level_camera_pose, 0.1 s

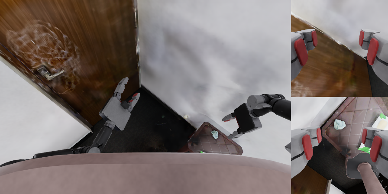R 574 949 275, 0 100 -1, 0 -1 -100, 106. L -84 699 454, 31 22 93, 49 80 -35, 106. Base. Camera 1166, 0 87 48, 100 0 0
R644737319500600499500499400106 L479675363531522593549580465106 B500500500

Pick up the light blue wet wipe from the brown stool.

R643737319500600500500500400106
